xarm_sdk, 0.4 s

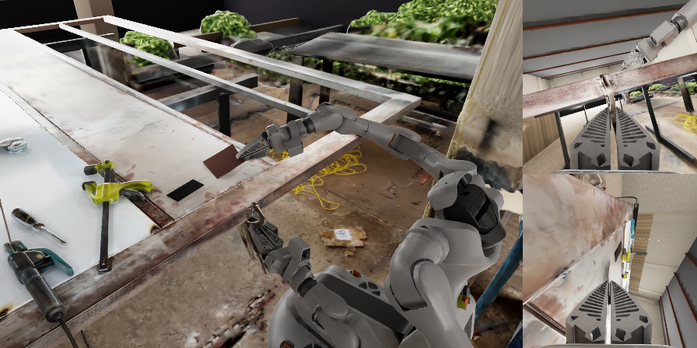R 626 138 42, 49 80 -34, 6 35 93, 2. L 444 252 -90, 98 -17 14, -13 -96 -26, 11. Camera -136 821 641, 58 -60 -55, -72 -70 0
right.set_servo_cartesian([626.3, 137.7, 41.9, 109.9, 7.0, 151.2])
right.set_gripper_position(15)
left.set_servo_cartesian([443.9, 252.5, -90.4, -61.1, -72.9, -127.7])
left.set_gripper_position(78)

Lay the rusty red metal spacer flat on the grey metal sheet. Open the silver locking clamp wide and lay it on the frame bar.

right.set_servo_cartesian([623.5, 139.0, 40.8, 109.7, 7.0, 151.6])
right.set_gripper_position(0)
left.set_servo_cartesian([443.8, 252.6, -90.2, -61.3, -72.9, -127.5])
left.set_gripper_position(0)
